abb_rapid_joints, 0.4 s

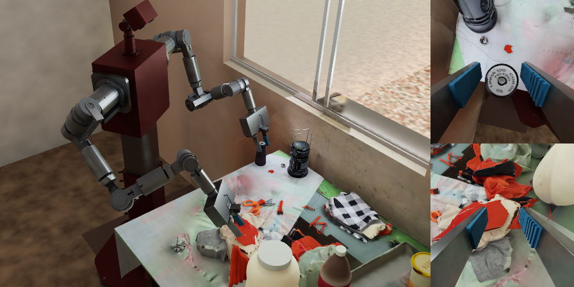R joints 141 -71 43 84 29 -81 -145, 545 -317 150, 55 8 -83, 14 -99 0, 44. L joints -106 -94 118 -107 0 100 -9, 474 257 104, 38 -14 -91, -34 -94 0, 53. Camera 881 -1473 1324, -28 77 -56, 94 34 0
T_ROB_R: MoveAbsJ [141.4,-71.4,42.8,84.1,29.3,-81.0,-145.4], vmax, fine, tool0;
T_ROB_R: g_MoveTo 44.4;
T_ROB_L: MoveAbsJ [-106.2,-94.2,118.1,-107.0,-0.3,99.6,-9.1], vmax, fine, tool0;
T_ROB_L: g_MoveTo 53.0;

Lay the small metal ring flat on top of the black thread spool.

T_ROB_R: g_MoveTo 44.9;
T_ROB_L: MoveAbsJ [-110.8,-94.5,118.2,-104.3,-2.5,100.9,-10.7], vmax, fine, tool0;
T_ROB_L: g_MoveTo 51.6;
